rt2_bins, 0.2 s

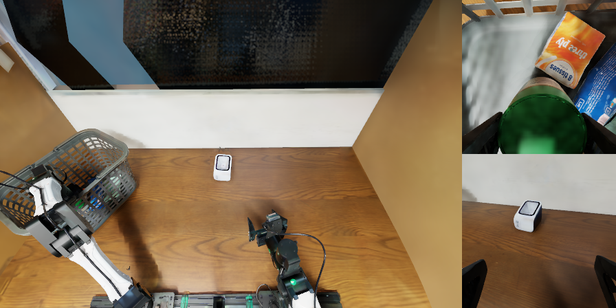R 257 -170 177, 94 30 -16, 30 -95 0, 97. L 359 627 107, 16 24 -96, 83 -56 0, 67. Camera -49 -47 916, 64 -1 -77, -2 -100 0

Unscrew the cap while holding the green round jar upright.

0 128 128 128 128 128 128 0 127 126 149 128 128 127 107
